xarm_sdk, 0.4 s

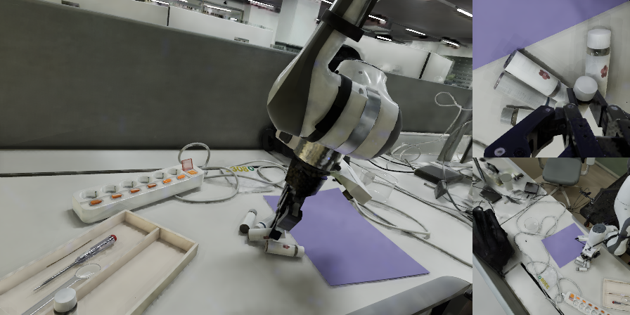R 435 -20 41, 11 16 -98, -81 59 0, 22. Camera 75 327 366, 80 -49 -36, -45 -87 18
arm.set_servo_cartesian([434.8, -19.9, 40.6, 180.0, 11.2, -126.0])
arm.set_gripper_position(216)

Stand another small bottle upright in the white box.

arm.set_servo_cartesian([434.1, -16.8, 89.9, 179.6, 10.8, -126.7])
arm.set_gripper_position(0)
